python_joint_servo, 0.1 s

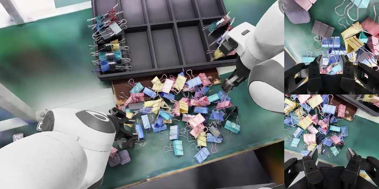R joints 27 -28 -20 -152 -11 125 -50, 381 -261 255, 0 0 -100, 34 -94 0, 60. L joints 2 6 -25 -151 -79 148 -86, 373 64 93, 1 -61 -79, 100 1 0, 38. Camera 158 89 936, 36 -10 -93, -27 -96 0
right.servo_j([0.466, -0.482, -0.342, -2.648, -0.193, 2.185, -0.865])
right.gripper.move(0.060)
left.servo_j([0.028, 0.112, -0.444, -2.630, -1.386, 2.586, -1.502])
left.gripper.move(0.038)

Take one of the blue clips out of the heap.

left.servo_j([0.013, 0.181, -0.455, -2.604, -1.460, 2.636, -1.430])
